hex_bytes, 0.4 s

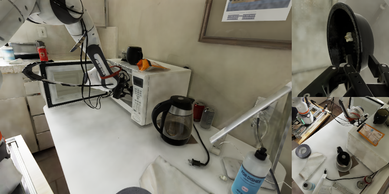R -96 378 991, 65 42 63, -30 91 -29, 33. Camera 483, 3 39 92, 100 -7 0

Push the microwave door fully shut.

7FA7F9803800800800A21
